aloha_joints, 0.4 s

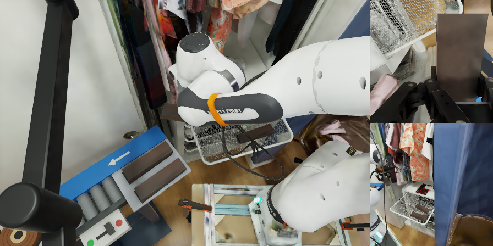R joints 45 -17 4 -151 -1 134 -31, 306 -267 216, 0 0 -100, 16 99 0, 46. Camera 322 146 968, 1 -45 -89, -100 -2 0
[0.790, -0.300, 0.065, -2.641, -0.018, 2.344, -0.537, 0.52]

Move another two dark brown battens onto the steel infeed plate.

[0.908, -0.310, 0.119, -2.581, 0.005, 2.280, -0.716, 0.07]
